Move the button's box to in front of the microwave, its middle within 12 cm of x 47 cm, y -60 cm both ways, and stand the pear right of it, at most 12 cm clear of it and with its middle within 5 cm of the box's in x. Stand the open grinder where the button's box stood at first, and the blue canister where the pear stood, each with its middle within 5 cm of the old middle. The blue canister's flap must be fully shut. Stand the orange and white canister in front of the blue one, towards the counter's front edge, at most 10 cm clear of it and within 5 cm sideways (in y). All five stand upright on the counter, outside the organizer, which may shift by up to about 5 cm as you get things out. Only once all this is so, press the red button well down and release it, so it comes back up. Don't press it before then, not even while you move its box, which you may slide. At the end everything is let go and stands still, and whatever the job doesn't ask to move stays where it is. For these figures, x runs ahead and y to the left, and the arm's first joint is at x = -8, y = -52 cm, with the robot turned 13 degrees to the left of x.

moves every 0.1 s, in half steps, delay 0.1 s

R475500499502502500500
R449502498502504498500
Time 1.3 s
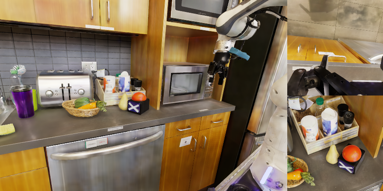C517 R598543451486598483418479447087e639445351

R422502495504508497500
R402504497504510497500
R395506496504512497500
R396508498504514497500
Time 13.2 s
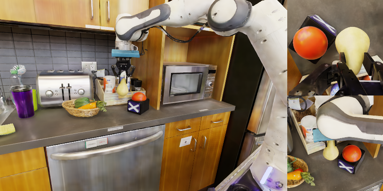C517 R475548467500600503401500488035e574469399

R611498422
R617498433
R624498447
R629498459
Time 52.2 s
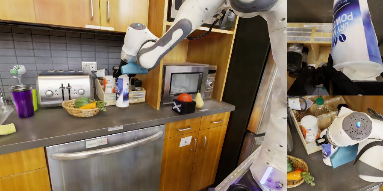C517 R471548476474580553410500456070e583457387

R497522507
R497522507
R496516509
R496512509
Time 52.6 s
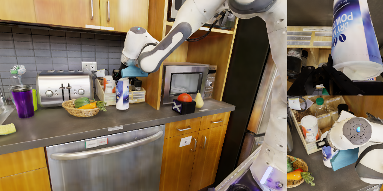C517 R471552476474580554410500456070e582458388

R496512511
R496512511
R496512511
R496512509
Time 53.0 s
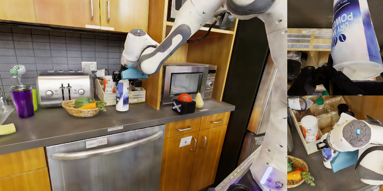C517 R471554476474580554410500456070e581459388

R496508509
R496504509
R496500509
R496498511
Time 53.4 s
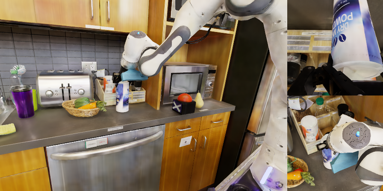C517 R471556476474580554410500456070e580459388

R496498509
R495498507
R495498505
R495498505
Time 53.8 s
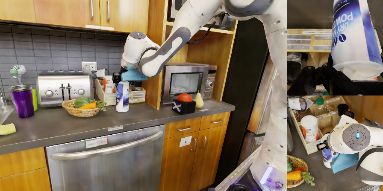C517 R471556476474579555410500457070e580459388

R495498505
R497498505
R496498503
hold
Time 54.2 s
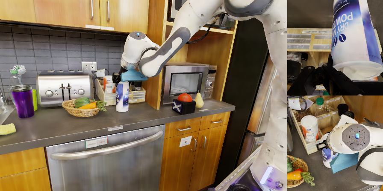C517 R471555477474579556410500457070e579460388

hold
hold
hold
hold
R502500500500500500517
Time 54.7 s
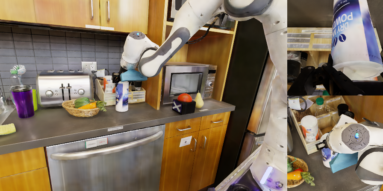C517 R470555477474579556410500457070e579460388

R502500500500500500517
R502500500500500500517
R502500500500500500511
R504504497
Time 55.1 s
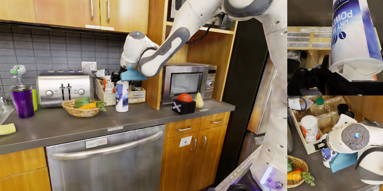C517 R470555477473578556410500457085e579460388

R506508497
R506508497
R506508497
R506508497
R506508497
R506506497
R504504497
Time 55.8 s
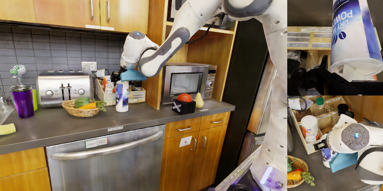C517 R470555477473579556410500457087e579460388

R504482497
R503460495
R504438491
R506420489
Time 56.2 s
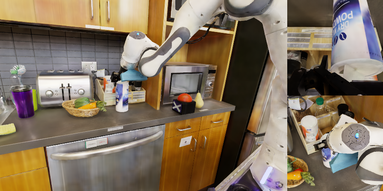C517 R470554477473578556410500457087e580459388

R510418486
R511422482
R509446482495498495500
R507468484495498495500
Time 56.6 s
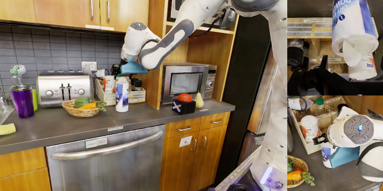C517 R470544477472577557409499458087e583457386

R506486487495498495500
R504496489495498495500
R504496491495498495500
R504496491495498495500
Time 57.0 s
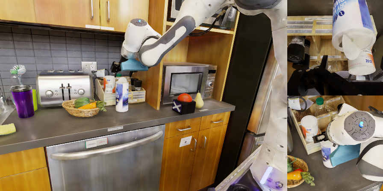C517 R471542476473578557409499458087e585456385

R503494493
R501492496
R502492500
R500494502
